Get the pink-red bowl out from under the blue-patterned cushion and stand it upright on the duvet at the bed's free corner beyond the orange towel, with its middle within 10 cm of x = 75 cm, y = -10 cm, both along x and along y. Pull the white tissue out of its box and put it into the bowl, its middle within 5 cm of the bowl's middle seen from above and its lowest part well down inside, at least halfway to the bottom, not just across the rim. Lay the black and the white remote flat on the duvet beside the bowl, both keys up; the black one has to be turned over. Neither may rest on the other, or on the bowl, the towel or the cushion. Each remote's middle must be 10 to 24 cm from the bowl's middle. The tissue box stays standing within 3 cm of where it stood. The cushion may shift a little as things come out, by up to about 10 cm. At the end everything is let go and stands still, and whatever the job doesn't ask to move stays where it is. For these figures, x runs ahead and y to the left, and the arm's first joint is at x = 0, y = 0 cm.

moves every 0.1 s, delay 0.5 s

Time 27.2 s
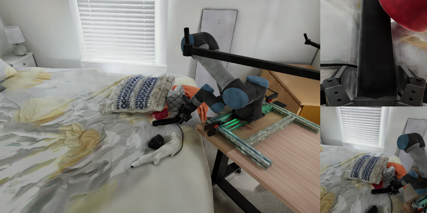C533 R529703518438578492478493597062

R500500500500500500460
R500500500500500500460
hold
hold
hold
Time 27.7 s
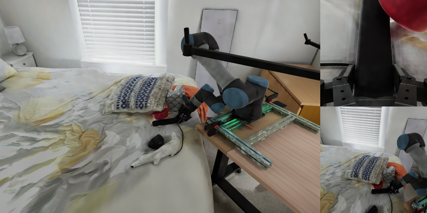C533 R529703518438578492478493597046

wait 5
R500494496500495500490
R500488492500490500490
R498482486500483500490
R496477482500478500490
R492463483500479500490
R488450485500481500490
R485432490500487499490
R483417494499492498490
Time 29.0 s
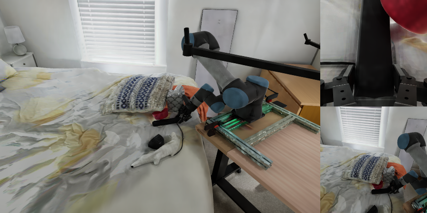C533 R529702517439578489473493596046

R485405501499499495490
R487397506499504493490
R490394514499507492490
R493392521500509492490
R500401537504507496490
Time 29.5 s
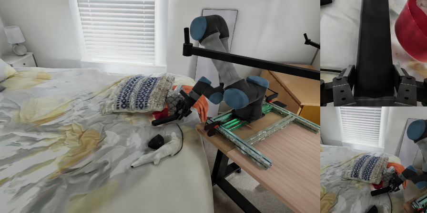C533 R526691514442579478457493590046

R507410552508505500490
R515428572513501507490
R522442588516497511490
R527454599519495515490
R529461606521493517490
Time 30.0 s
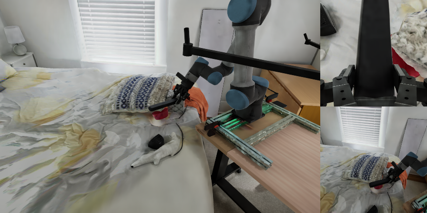C533 R522661518447582479459497591046

R530466610524491517490
R530469612527489517490
R529474614533486516490
R528477616537483514490
R526482617544480512490
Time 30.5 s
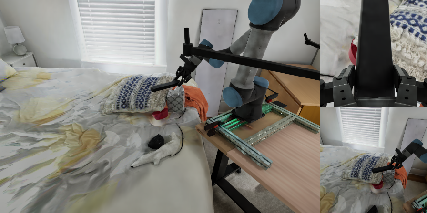C533 R526640539441580490460483590046

R524486618549478510490
R522490619555476508490
R520493619559475507490
R519495619561474506490
R519496619563474506490
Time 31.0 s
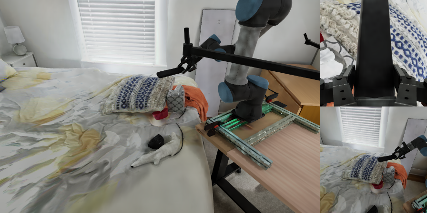C533 R534632573428569503455450574046

R516498619564474505490
R513501618564474504490
R504507616564476502490
R496513614564477501490
R483522609562480499490
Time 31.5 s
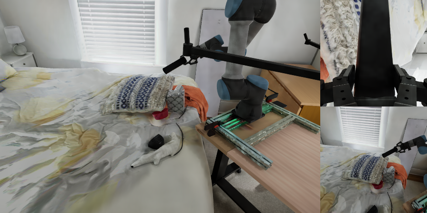C533 R541629609419555520449417523046

R474529604560482498490
R464536598558485496490
R456540593556487495490
R453541586553488495490
R452540580550489495490
